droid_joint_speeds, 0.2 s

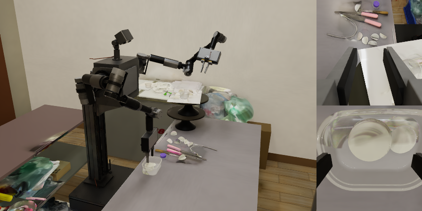R joints 10 57 -35 -107 90 60 -110, 364 -326 85, 0 1 -100, -3 100 0, 70. L joints -166 -72 119 -66 94 -118 -135, 539 264 488, -16 -57 -80, -99 7 14, 22. Camera 910 -1675 941, -32 88 -34, 94 34 0

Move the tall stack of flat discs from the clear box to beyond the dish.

[-0.02, 0.01, -0.01, 0.00, -0.03, -0.02, 0.02, 0.15, 0.00, 0.00, 0.00, 0.00, 0.00, 0.00, 0.00, 0.73]
